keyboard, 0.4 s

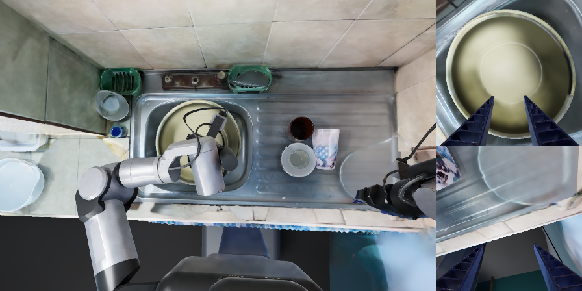R 383 757 -122, -6 98 -18, 93 -1 -36, 80. L -109 809 69, -11 95 29, 87 23 -43, 47. Camera 896, -8 99 8, 100 8 0

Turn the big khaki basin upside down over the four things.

R> d84 r13 s48 i3 e7 l1 L> d78 f31 s58 k8 e1 j4 x1
